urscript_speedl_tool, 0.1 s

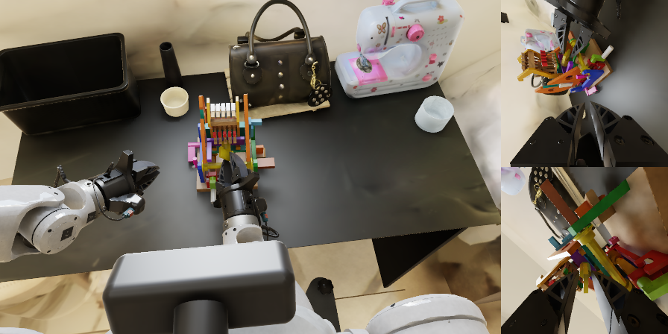R -53 738 463, -17 -1 99, -61 78 -9, 21. L -212 720 420, 50 54 67, -29 84 -46, 18. Camera 856, 0 86 51, 100 0 0

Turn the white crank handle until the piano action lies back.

speedl(in_tool([0.035, -0.028, -0.078, -0.03, 0.05, -0.04]), a=5) # right
rq_move(195) # right
speedl(in_tool([0.031, -0.047, -0.022, -0.09, -0.06, 0.24]), a=5) # left
rq_move(191) # left
